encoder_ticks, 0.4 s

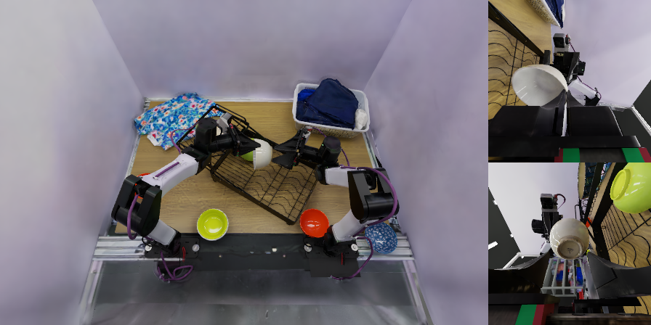R joints 7 94 35 58 -65 90, 308 -93 195, 31 95 0, -1 0 -100, 82. L joints -28 88 56 19 41 -82, 312 -14 247, 35 -92 -18, 8 -16 98, 5. Camera -162 36 949, 49 -1 -87, 0 -100 1
2127,3118,2447,2712,1314,3069,82,1732,3047,2682,2264,2513,1112,5

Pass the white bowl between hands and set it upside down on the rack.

2149,3127,2442,2731,1350,3086,84,1732,3047,2682,2264,2513,1112,0
